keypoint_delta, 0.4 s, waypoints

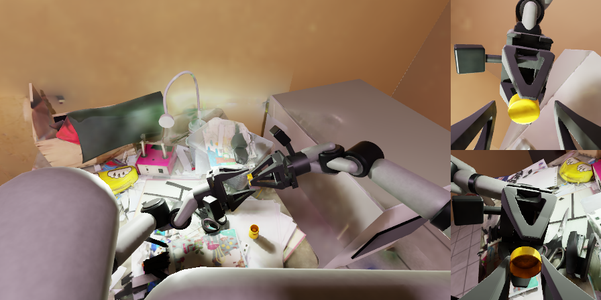R 77 439 348, -94 27 -21, -8 41 91, 27. L 61 442 344, 94 -26 21, 33 79 -51, 54. Base. Camera 618, 1 70 72, 100 -1 0

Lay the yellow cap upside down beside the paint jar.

R509499500503513505504506494 L482503496501508497501500502
